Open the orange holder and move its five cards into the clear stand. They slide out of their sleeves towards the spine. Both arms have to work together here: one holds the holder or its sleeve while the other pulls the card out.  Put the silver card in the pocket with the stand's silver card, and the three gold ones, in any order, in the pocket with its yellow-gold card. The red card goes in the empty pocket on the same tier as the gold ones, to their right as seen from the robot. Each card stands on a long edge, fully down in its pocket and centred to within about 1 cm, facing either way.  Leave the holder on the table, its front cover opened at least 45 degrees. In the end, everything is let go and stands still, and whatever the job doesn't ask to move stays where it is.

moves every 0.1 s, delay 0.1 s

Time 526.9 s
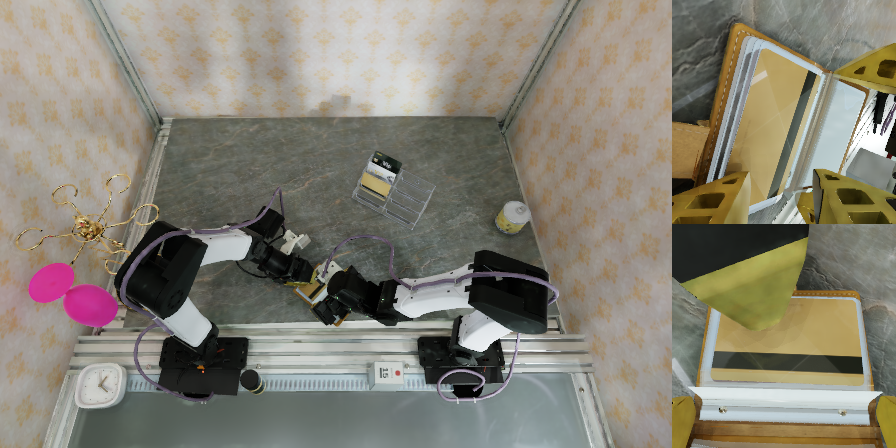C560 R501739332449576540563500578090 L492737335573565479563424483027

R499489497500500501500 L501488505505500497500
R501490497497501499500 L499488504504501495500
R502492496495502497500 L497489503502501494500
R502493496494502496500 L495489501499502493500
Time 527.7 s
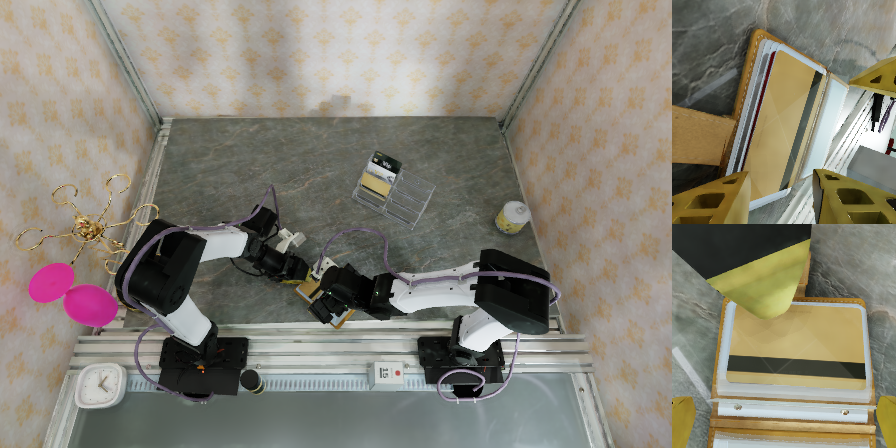C560 R500736331453580537562501578090 L489736337575563479560422482027

R505507499493503495500 L502489496497502495500
R504509501493502494500 L502489497497501496500
R506509500495502495500 L502490497497501496500
R506507498496501497500 L502490498497500496500
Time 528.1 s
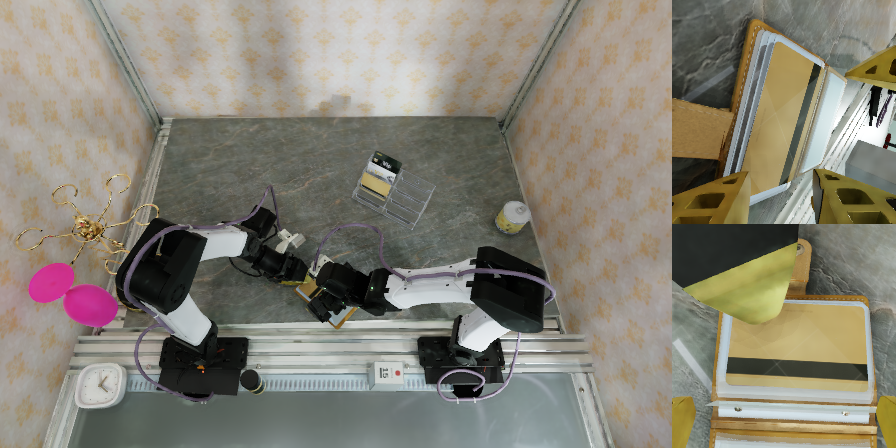C560 R499737332457584534563501578090 L489736336575562477559421482027

R505504497497501498500 L502490499498500496500
R505503497497501499500 L503491502499500497500
R505503498 L503493503
R504503498 L503494504
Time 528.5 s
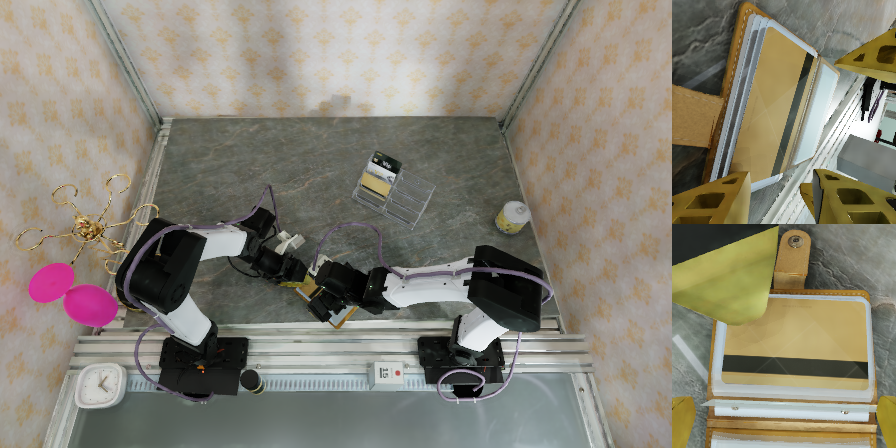C560 R500738332458585532563502578090 L489735335577559475557420485027

R504502498 L501497502
R503502499
R502501499
hold
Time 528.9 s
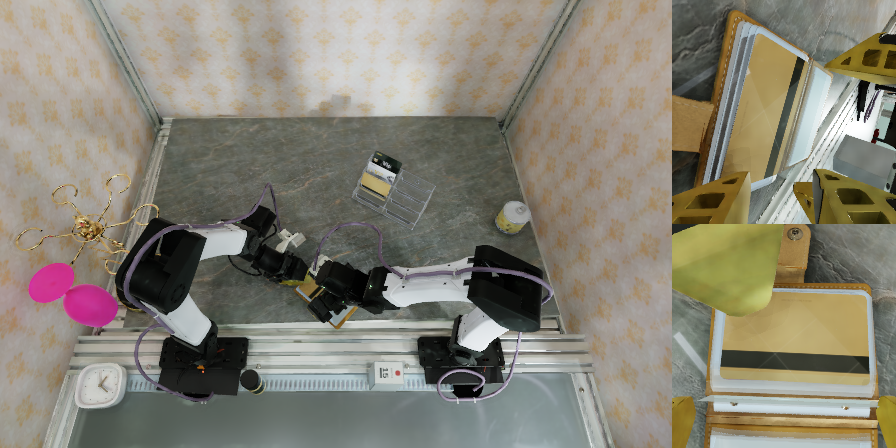C560 R500738331459585531563502577090 L489734335577558475556419485027

hold
hold
hold
L500501502
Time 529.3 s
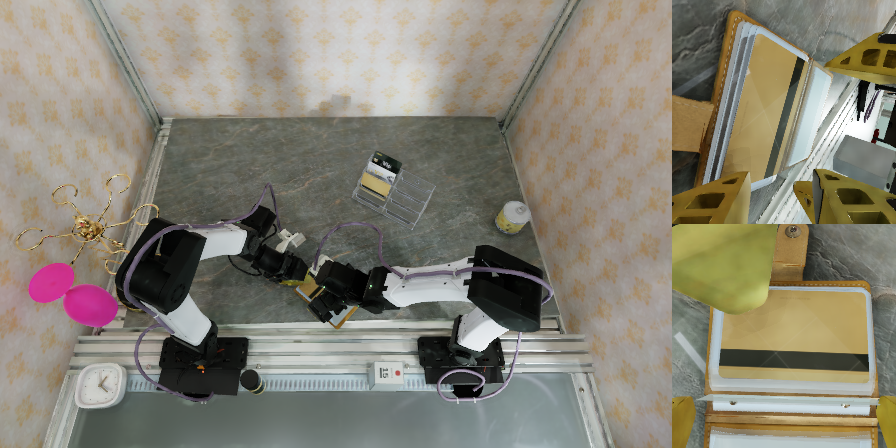C560 R501738331459586531564503577090 L489734335577558475556419485027

L500503503
L500505503
L501507503
R500501500 L501510503
L501512503
R499502500501501499500 L499515501500500501500
R498503501 L497516500499500503500
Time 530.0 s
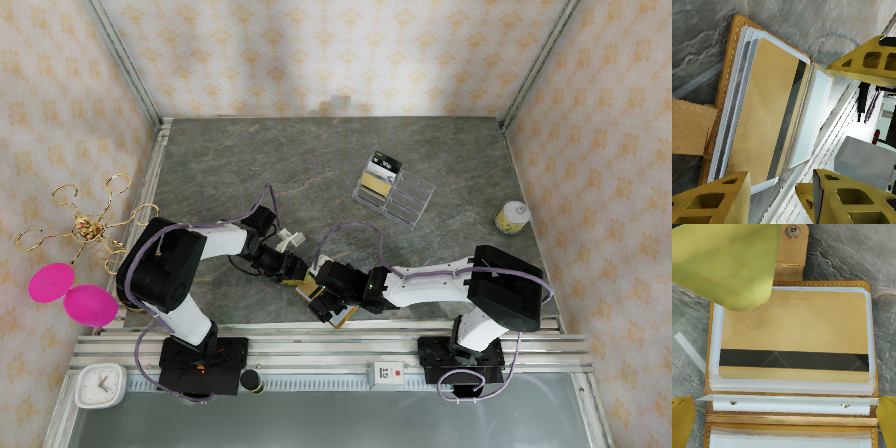C560 R501738331459586531564503577090 L489735336577558475556419484027

R499503501 L497514500
R498505503502502499500 L496515499499500504500
R497506503502503499500 L496515498499499504500
R497506503502502499500 L496514498499499504500
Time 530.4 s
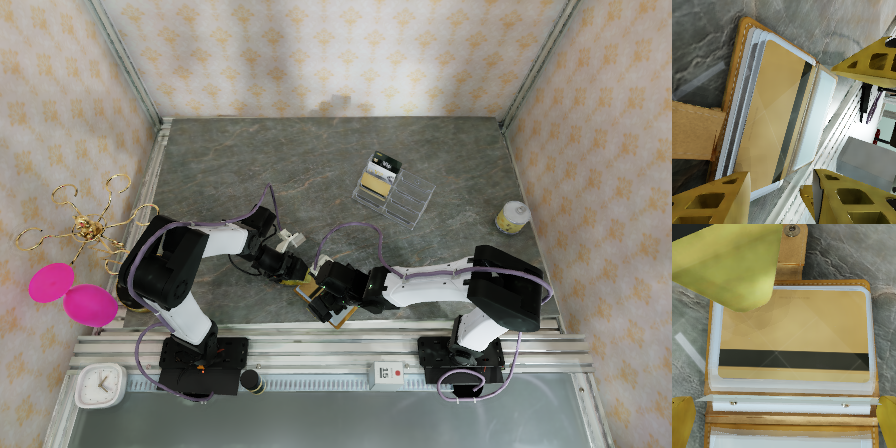C560 R501739331459586531565503576090 L489735336577559475556419484027

R496503503502502500500 L496514498499499504500
R495500503503501500500 L496514498499499504500
R495500503503501500500 L496514498499499504500
R495500503503501500500 L496514498499499504500
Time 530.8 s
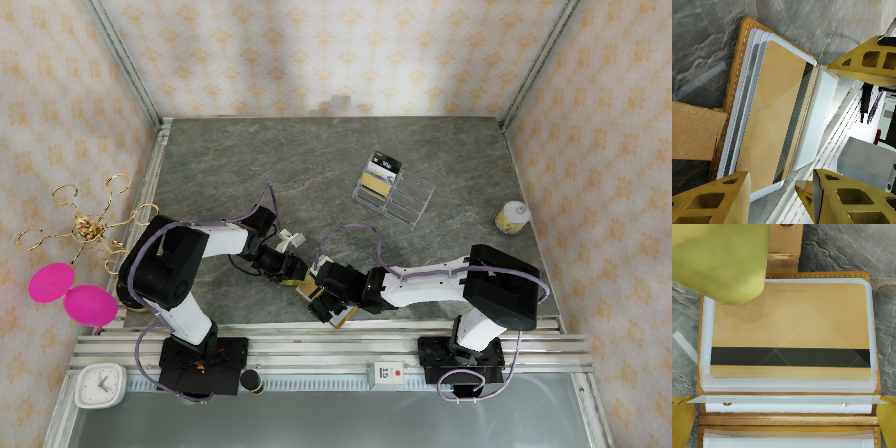C560 R501740332461587531566503575090 L489736336577559475557419484027

R495499503 L496512498499499503500
R494498503 L497511498499500503500
R494496503 L497511498499500504500
R494496503 L497511498499500504500
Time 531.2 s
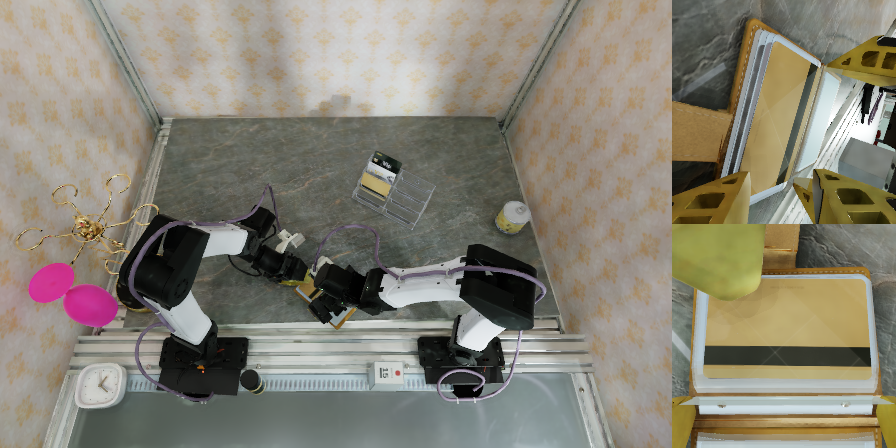C560 R501741332462587533566500575090 L489736336577558476556419484027

R496497501 L497511498499500504500
R498499501 L497511498499500504500
L497511498499500504500
L497511498499500504500
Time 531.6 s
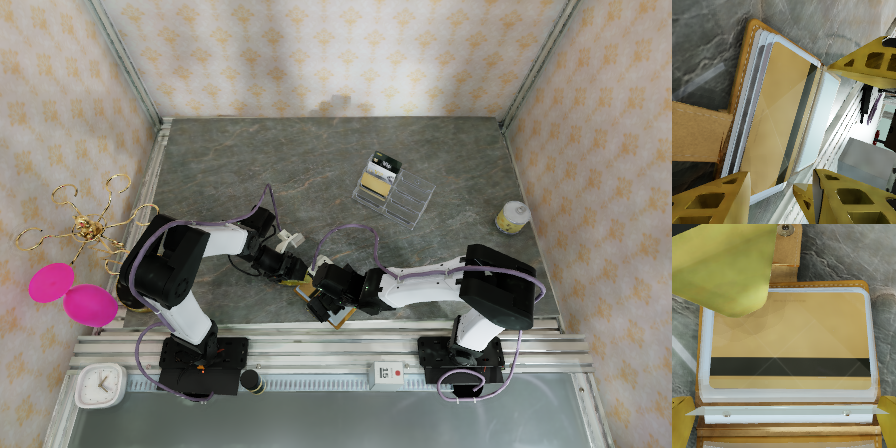C560 R500740332461586534566500575090 L489736336578558475556419485027

L497511498499500504500
L497511497499500505500
L497511498499500505500
L497511498500500505500
L496511498499500505500
R501502501 L497511498499500505500
R501502501 L497511498499500505500
R501502501 L497511498499500505500
R502502501 L497511498500500505500
R502501501 L497511498500500505500
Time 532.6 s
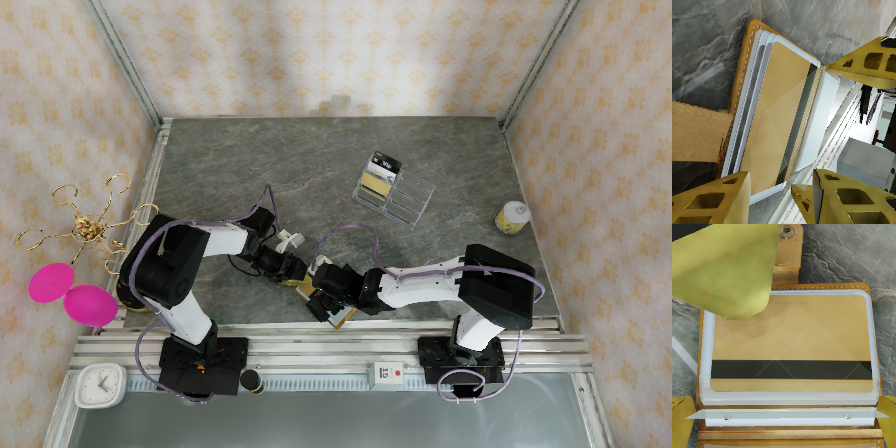C560 R500740332461585534566501575090 L489736336578558475556419485027

R502502500 L496511498499500505500
R502502499 L496511498499500505500
R502502499 L497511498500500505500
R502502499 L497511498500500505500
R502502499 L497511498499500505500
R502502498 L496511498499500505500
R502502498 L496511498499500505500
R502502498 L497511498499500505500
R502502499 L497511498499500505500
R502501499 L497511498499500505500
R503501499 L497511498500500505500
R503500499 L497511498499500505500
R503499500 L496511498499500505500
R504500500 L496511498500500505500
R504499500 L497511498499500505500
R504499500 L497511498499500505500
R504499500 L497511498499500505500
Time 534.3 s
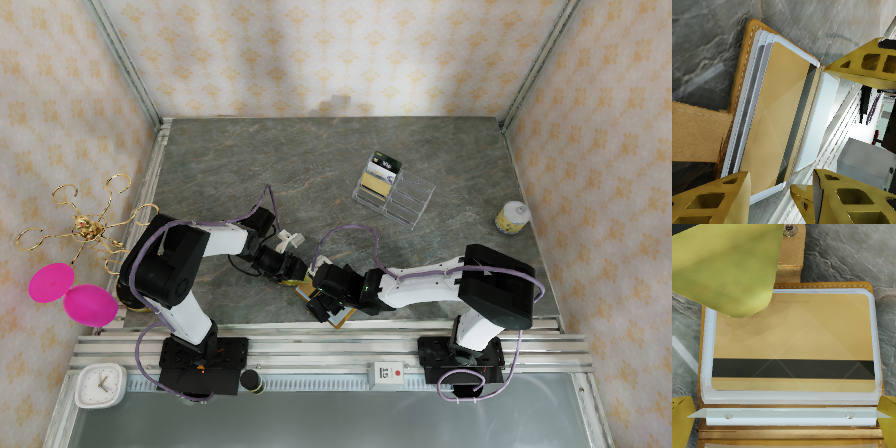C560 R500740332460585534566501575090 L489736336578558475556419485027

R504499500 L497511498499500505500
R504499500 L497511498500500505500
R503499500 L497511498499500505500
R503499500 L496511498499500505500
R503499500 L496511498499500505500
R503500500 L497511498499500505500
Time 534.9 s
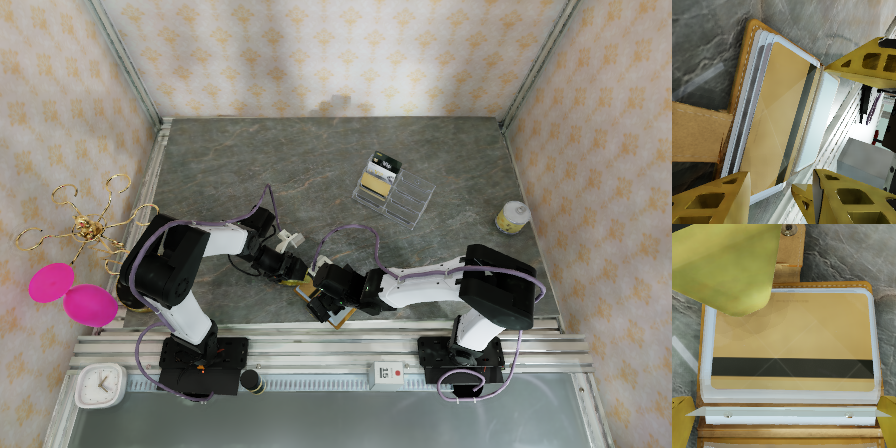C560 R500740332460585534566501575090 L489736336578558475556419485027

L497511497500500505500
L497511497499500505500
L496511498499500505500
L496511498500500505500
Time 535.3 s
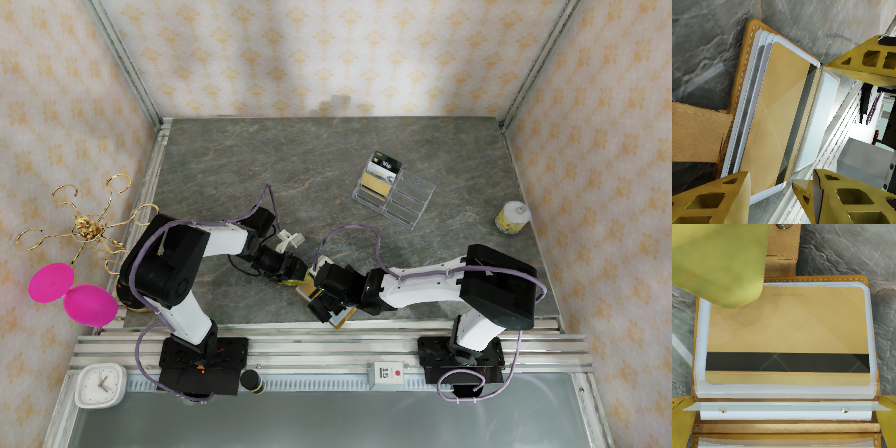C560 R501741332461586533566501575090 L489736336578558475556418485027

R498498501 L497511498500500505500
R498498501 L497511498499500505500
R498498501 L496511498499500505500
R497497501 L496511498499500505500
R496497502 L497511498500500505500
R496497503 L497511498500500505500
R495497503 L497511498499500505500
R494497503 L496511498499500505500
R493497503 L496511498499500505500
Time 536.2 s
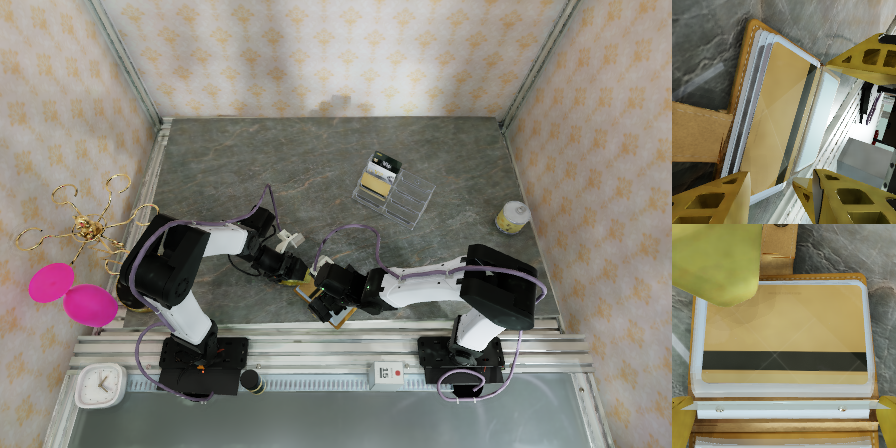C560 R501741332462586533566501575090 L489736336578558475556418485027

R493497503 L497511498500500505500
R493496503 L497511497499500505500
R493496503 L497511497499500505500
R493496503 L496511498499500505500
R494497502 L496511498500500505500
R497500501 L497511498500500505500
R499503500 L497511498499500505500
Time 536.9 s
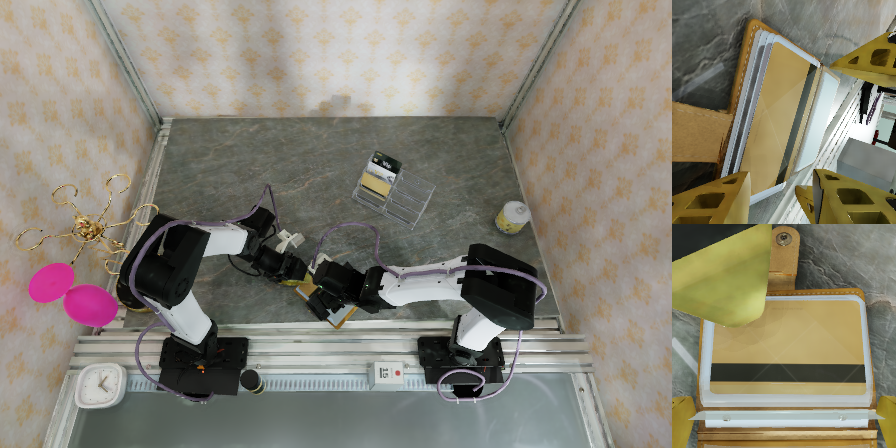C560 R500739333460585534566501575090 L489736336578558475556418485027

R500504500 L497511498499500505500
R500503500 L496511498499500505500
R500502500 L497511498500500505500
L497511497499500505500
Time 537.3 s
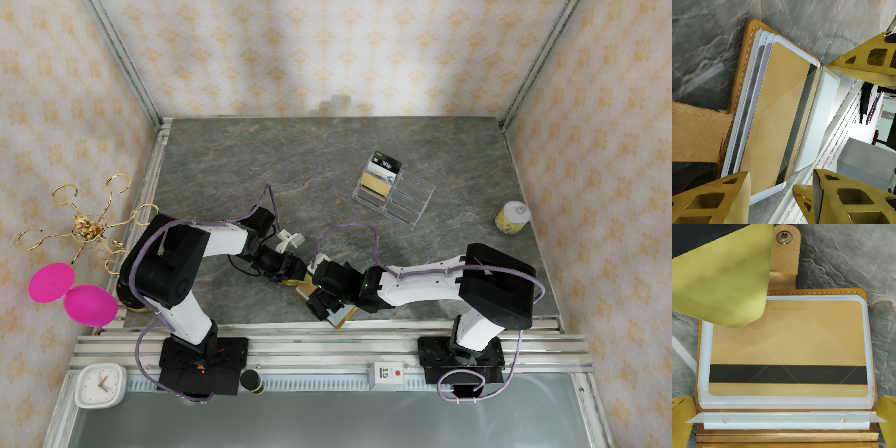C560 R500740333461586534566501575090 L489736336578558475556418485027

L497511498499500505500
L496511498500500505500
R501501499 L496511498499500505500
R501502499 L497511498499500505500
R502503499 L497511497499500505500
R502504499499501499500 L497511497499500505500
R502504499 L496511498499500505500
R502504499 L496511498500500505500
R502502499 L497511498500500505500
R502502499 L497511498499500505500
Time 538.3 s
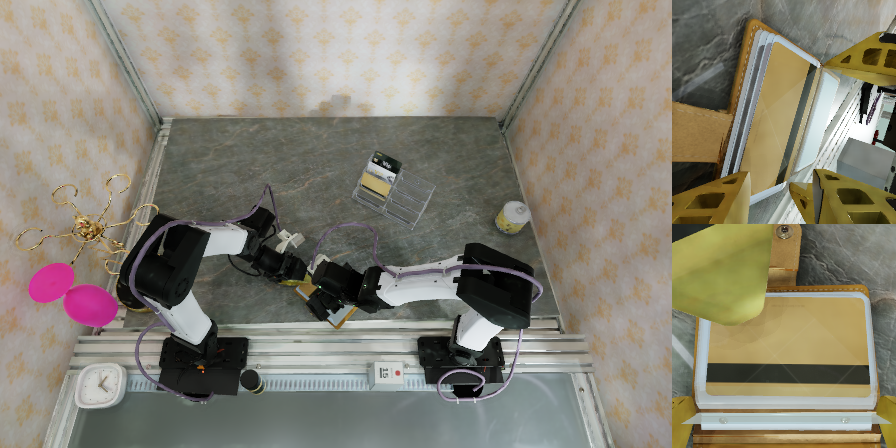C560 R500740333461586533566501575090 L489736336578558475556418485027

R502502499 L496511498500500505500
R501501499 L496511498500500505500
R502502499 L497511497499500505500
R502502499 L497511497499500505500
R502501499 L496511498499500505500
R502501499 L496511498500500505500
R502501499 L497511498500500505500
R502502499 L497511498499500505500
R501501500 L497511498499500505500
R502502499 L496511498500500505500
R502502499 L496511498500500505500
R502502499 L497511498499500505500
R502502500 L497511498499500505500
R502502500 L497511498500500505500
R502502499 L496511498499500505500
R502502499 L496511498499500505500
R502502499 L497511498499500505500
R502502500 L497511497500500505500
R502502500 L497511498500500505500
R502502499 L496511498500500505500
R502502499 L496511498500500505500
R502502499 L496511498499500505500
R502502500 L496511498499500505500
